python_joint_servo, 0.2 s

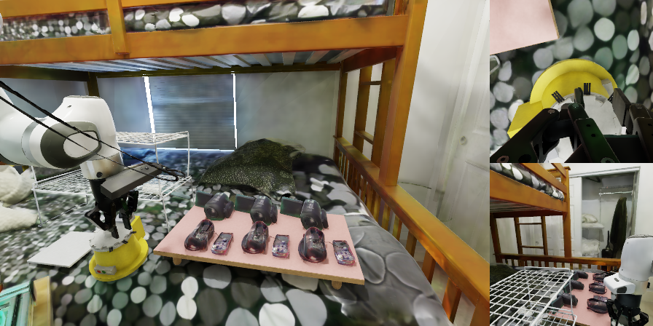R joints 41 -18 -12 -171 -7 160 -81, 287 182 155, 6 7 -100, -90 -43 -9, 34. Camera 217 -471 509, 57 77 -30, 80 -60 -2
arm.servo_j([0.722, -0.318, -0.206, -2.985, -0.115, 2.795, -1.405])
arm.gripper.move(0.034)

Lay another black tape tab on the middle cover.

arm.servo_j([0.750, -0.238, -0.237, -2.964, -0.104, 2.846, -1.443])
arm.gripper.move(0.026)
